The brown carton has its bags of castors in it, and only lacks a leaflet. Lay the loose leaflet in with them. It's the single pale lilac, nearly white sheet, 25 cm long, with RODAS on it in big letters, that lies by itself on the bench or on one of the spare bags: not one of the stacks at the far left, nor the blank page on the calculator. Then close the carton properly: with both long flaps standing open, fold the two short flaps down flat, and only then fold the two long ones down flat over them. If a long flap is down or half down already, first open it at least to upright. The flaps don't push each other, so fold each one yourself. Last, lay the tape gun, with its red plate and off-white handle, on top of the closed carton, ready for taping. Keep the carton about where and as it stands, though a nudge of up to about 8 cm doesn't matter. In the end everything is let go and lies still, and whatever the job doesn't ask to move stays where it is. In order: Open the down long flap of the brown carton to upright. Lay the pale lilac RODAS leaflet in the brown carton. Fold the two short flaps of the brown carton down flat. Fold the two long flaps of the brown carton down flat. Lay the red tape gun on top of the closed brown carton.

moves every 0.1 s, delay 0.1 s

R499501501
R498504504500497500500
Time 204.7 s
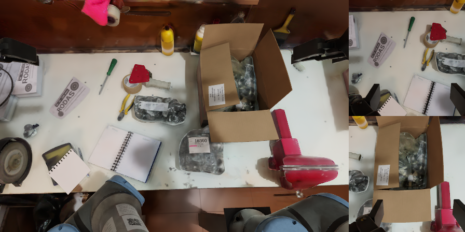C565 R577591324501588548600498501087 L414589322498588548600502502088

R495508510499494499500
R493513515498491499500
R490517520498489498500
R490522524499487498500
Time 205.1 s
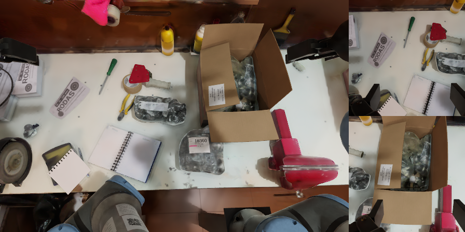C565 R575595329498588547599497510087 L414589322498588548600502502088

R489527528499484498500
R490531530499482498500
R490534532499480498500
R491537533500478498500
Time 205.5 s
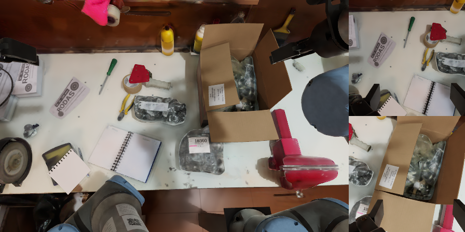C565 R571605339490589544595495532087 L414589322498588548600502502088

R492540533501477498500
R494543532503476498500
R496545531504476498500
R499546529505476499500
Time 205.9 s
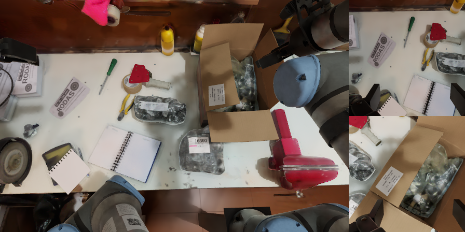C565 R569620351479588542581491559087 L414589322498588548600502502088

R500547526506476499500
R502547523507476499500
R504546520508476499500
R506545517509477499500
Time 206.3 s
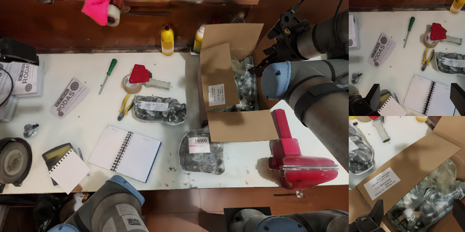C565 R570639361466584542556483581087 L414589322498588548600502502088

R507544513510478499500
R507541509511479499500
R507538507511481499500
R507535504510483499500
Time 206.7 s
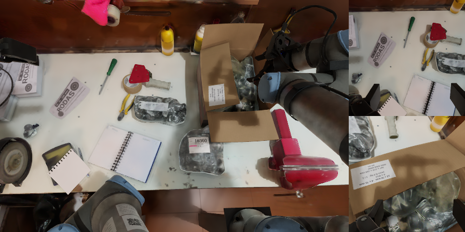C565 R572652364457580543535471589087 L414589322498588548600502502088

R507532502510485499500
R507527500509486500500
R505522499508489500500
R504518499506491500500
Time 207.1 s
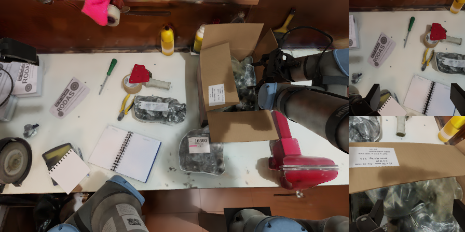C565 R574663365449575543518460590087 L414589322498588548600502502088

R503513499505494499500
R503508499503496500500
R501504499
R501502500
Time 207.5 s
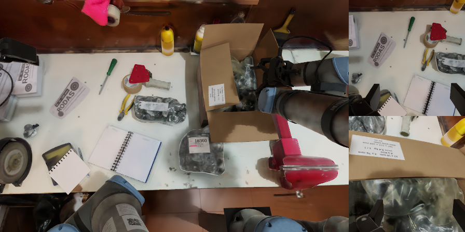C565 R575666364448573544514456589087 L414589322498588548600502502088

hold
hold
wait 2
R498503501500500500460
R497506501500500499460
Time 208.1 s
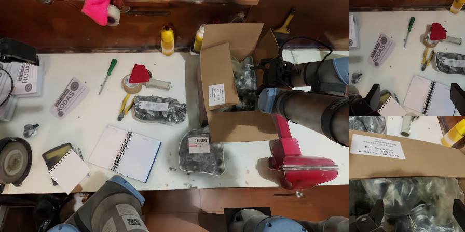C565 R575666364448573544514456589086 L414589322498588548600502502088

R494510502501500499460
R494514502500500499460
R493515503500500500460
R493514504500500500460
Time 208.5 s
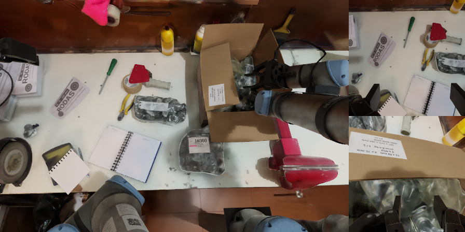C565 R573670366448573544513456589030 L414589322498588548600502502088

R492513505500500500470
R492513505500500500484
R492513506500500500495
R492511507
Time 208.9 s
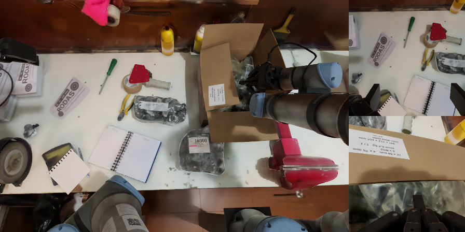C565 R570675367448573544513456589000 L414589322498588548600502502088

R491511507
R491511507
R490509506
R490507506
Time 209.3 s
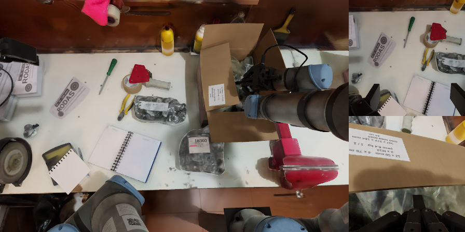C565 R567679370448573544513456589000 L414589322498588548600502502088

R490498502
R491492499
R491487497
R492487496
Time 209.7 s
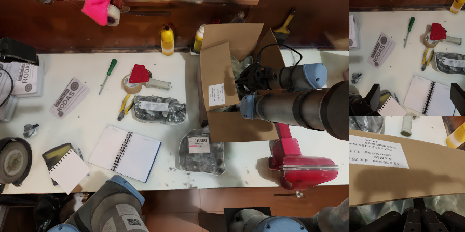C565 R564677370448573544513456589000 L414589322498588548600502502088

R491487497
R491487497
R490488498
R490488498
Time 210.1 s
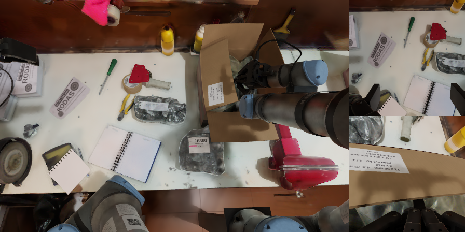C565 R561672369448573544513456589000 L414589322498588548600502502088

R489488499
R489488499
R489489499
R488489499
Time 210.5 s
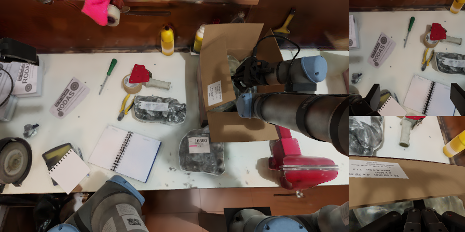C565 R556668369448573544513456589000 L414589322498588548600502502088

R488490499
R488490499
R488491499
R487491499
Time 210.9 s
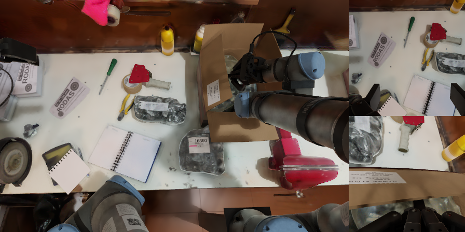C565 R552664369448573544513456589000 L414589322498588548600502502088

R486492499
R486492499
R486494499
R486494499
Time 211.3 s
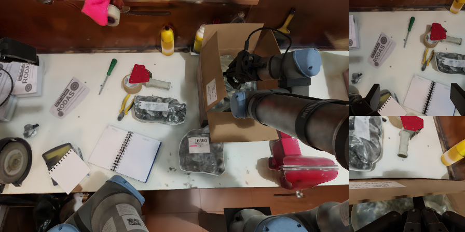C565 R547662369448573544513456589000 L414589322498588548600502502088

R485495499
R485494499
R484496499
R485496499
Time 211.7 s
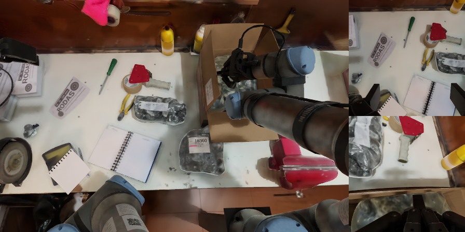C565 R541660369448573544513456589000 L414589322498588548600502502088

R484498500
R485498500
R484499499
R485500499
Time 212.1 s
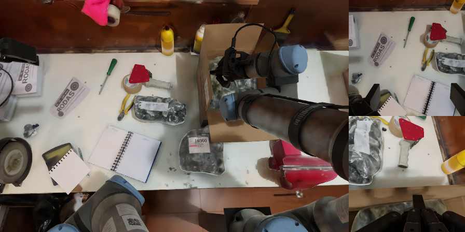C565 R536660369448573544513456589000 L414589322498588548600502502088

R484501499
R485502500
R485504499
R486504499
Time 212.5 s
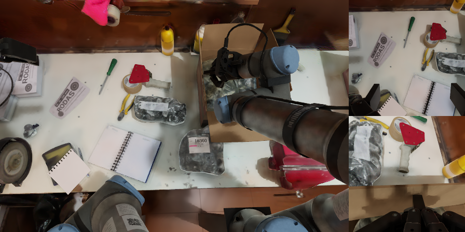C565 R531660369448573544513456589000 L414589322498588548600502502088

R490503499
R491503499
R492504499
R490504499
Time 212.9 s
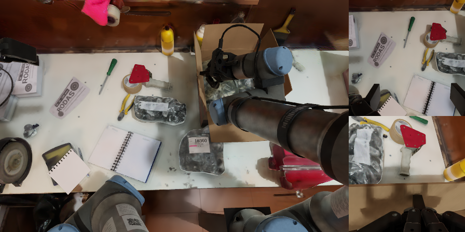C565 R527661369448573544513456589000 L414589322498588548600502502088

R493499498
R494494496
R498488495
R501486495
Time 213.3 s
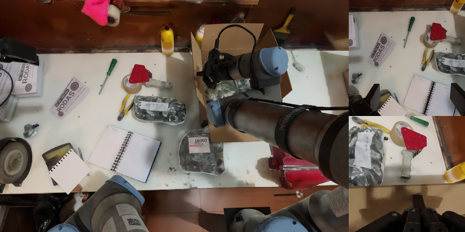C565 R525660368448573544513456589000 L414589322498588548600502502088

R505485496
R506486496
R503490497
R501495499
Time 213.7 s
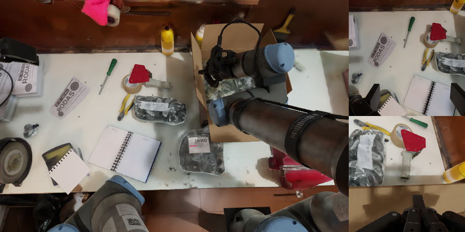C565 R526655367448573544513456589000 L414589322498588548600502502088

hold
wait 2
R505498505499502500500
R520496520496507501500
R544493540493515502500
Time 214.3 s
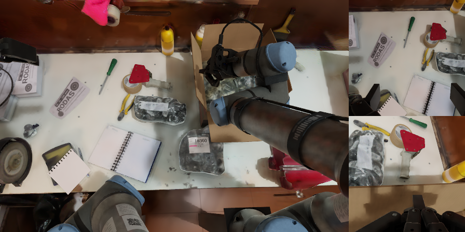C565 R528654369449574545516457589000 L414589322498588548600502502088

R571491557490522503500
R596487565488528504500
R619484565486531506500
R636482557485534507500
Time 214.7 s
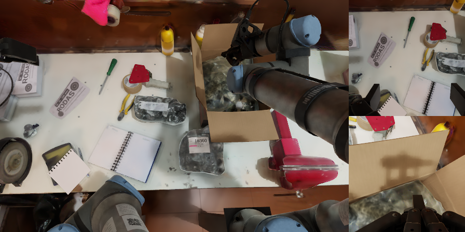C565 R561650391460578548546471584000 L414589322498588548600502502088

R647481543485535508500
R649480527486534508500
R642481511488531508500
R623484499490527508500
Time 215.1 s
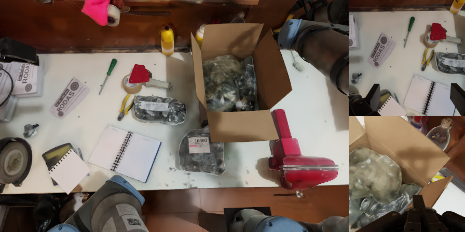C565 R615642402473583548580491560000 L414589322498588548600502502088

R596488492493521507500
R560492492496513504500
R526497496498506502500
R506500499
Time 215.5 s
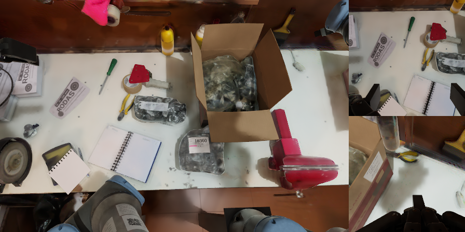C565 R641638399477585548590500543000 L414589322498588548600502502088

hold
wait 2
L498501502
L491505508499501500500
L482512517497503501500
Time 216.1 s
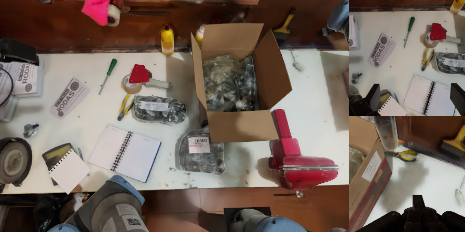C565 R641639399477585548590500543000 L413590323498588548600502502088

L472521527495505501500
L465529535493506501500
L459539543492507501500
L457550549491508502500
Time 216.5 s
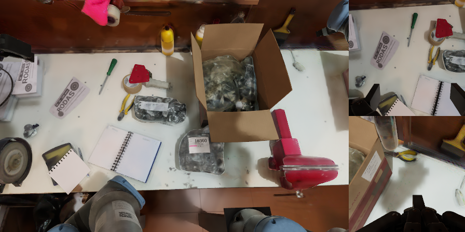C565 R641639399477585548591500543000 L399602338500592539600503493088

L456562553491509502500
L458574555490510502500
L460585555489511502500
L466595553489511503500
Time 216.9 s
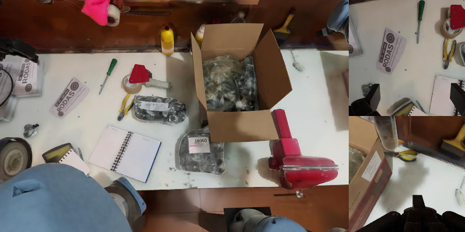C565 R641639399477585548591500543000 L386625355501596529598504482088

L471603550489512503500
L479609544489512502500
L485612537489512502500
L492611529490511502500
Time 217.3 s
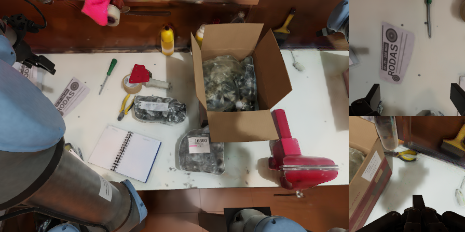C565 R641639399477585548591500543000 L377664372502599515594503467088

L498607522491511502500
L502599516492510501500
L505588510493508501500
L506572505494507501500
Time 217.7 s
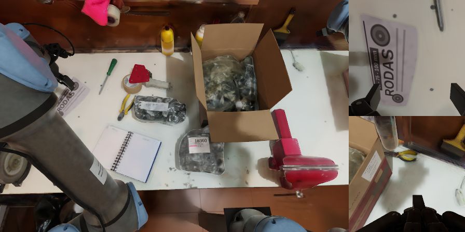C565 R641639399477585548591500543000 L377701378501600504589501455088

L506554501495505501500
L504533500497504500500
L502515500
L500504501
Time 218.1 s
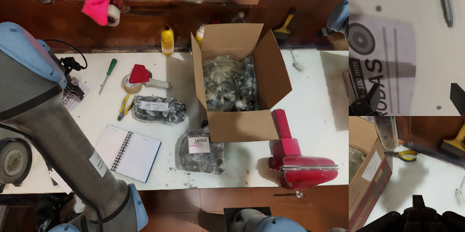C565 R641639399477585548591500543000 L379716378500600500587500451088

hold
hold
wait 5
L500503500500500500460
L501505500500500501460
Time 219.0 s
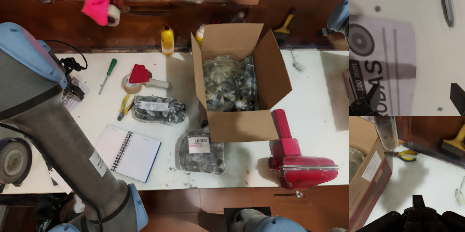C565 R641639399477585548591500543000 L379716379500600500587500451087

L501509500500500501460
L501511499500500500460
L501509499500500500474
L501508499500500500483
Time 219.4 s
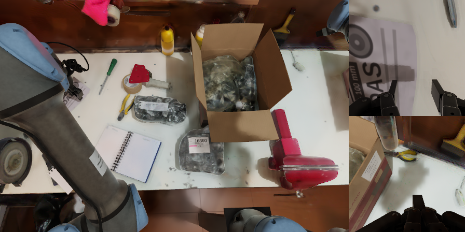C565 R641639399477585548591500543000 L379719379500600500587500450031

L500508499
L501509498
L501507499
L501507499
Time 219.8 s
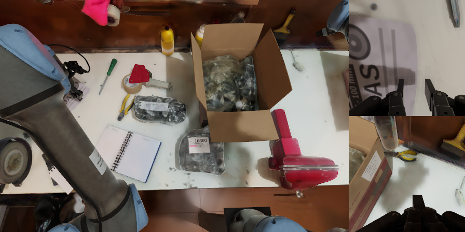C565 R641639399477585548591500543000 L379722379500600500587500450029

L501507499
L500506499
L500505499
L500506499
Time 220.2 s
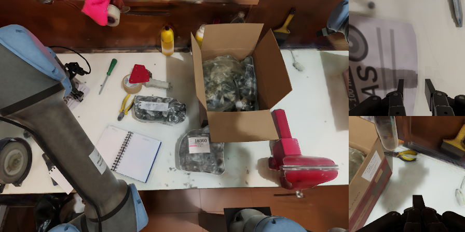C565 R641639399477585548591500543000 L379724379500600500587500450029

L500505499
L500505499
L500504500
L500504499
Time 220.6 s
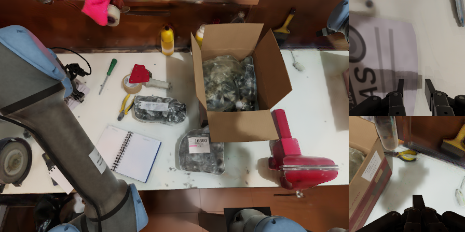C565 R641639399477585548591500543000 L379726379500600500587500450029

L500502500
L500502500
L500503499
L500503499
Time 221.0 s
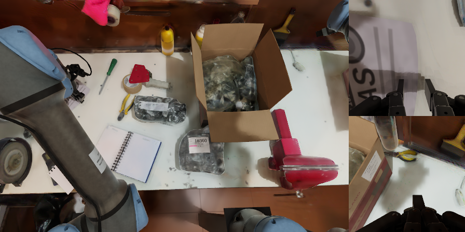C565 R641639399477585548591500543000 L379727379500600500587500450029

L500503500
L500503499
L500503499
L500503500
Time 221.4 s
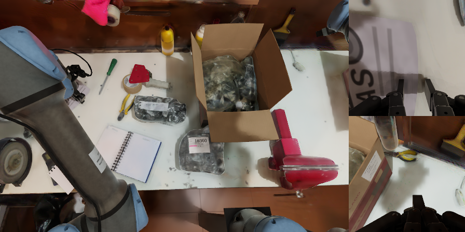C565 R641639399477585548591500543000 L379727379500600500587500450029

L500504499
L500504499
L501503499
L501503498
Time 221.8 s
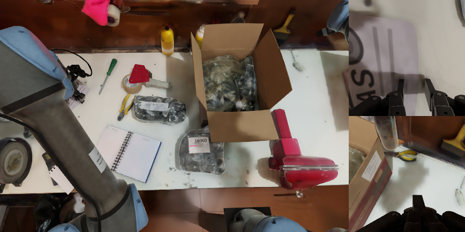C565 R641639399477585548591500543000 L379728379499600501587501450029

L501503498
L501503498
L501503498
L501503498
L501503498
L501503498
L501503498
L501503498
L501503498
L501503498
L501503498
L501503498499500500472
L501503498499500500472
L502502498499500500473
